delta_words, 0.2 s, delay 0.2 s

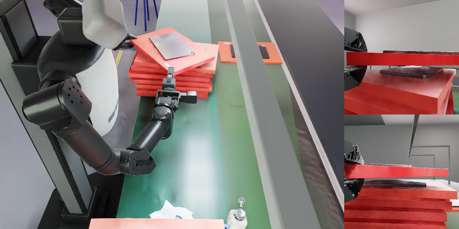R 0 758 1120, 10 1 99, -1 100 -1, 21. L -205 757 1415, 98 1 22, -1 100 0, 21. Camera 1013, 0 68 73, 100 0 0

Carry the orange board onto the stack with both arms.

R left 1 down 16 away 4 tipaway 0 close 21 L right 1 down 16 away 4 tipright 1 close 21
